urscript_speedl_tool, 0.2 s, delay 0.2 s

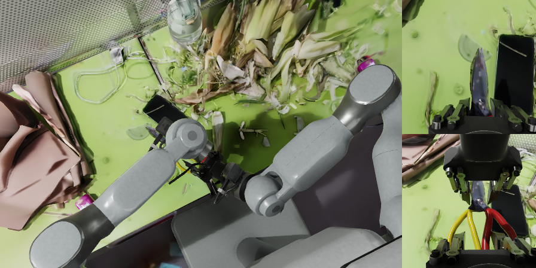R -39 1143 174, -65 64 41, 53 0 85, 41. L -98 1141 217, -26 95 17, 54 0 84, 34. Camera 1230, 0 98 21, 100 0 0

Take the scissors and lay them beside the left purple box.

speedl(in_tool([-0.044, 0.045, -0.127, -0.11, -0.08, 0.16]), a=5) # right
rq_move(135) # right
speedl(in_tool([-0.001, -0.002, 0.000, 0.00, 0.00, 0.00]), a=5) # left
rq_move(254) # left
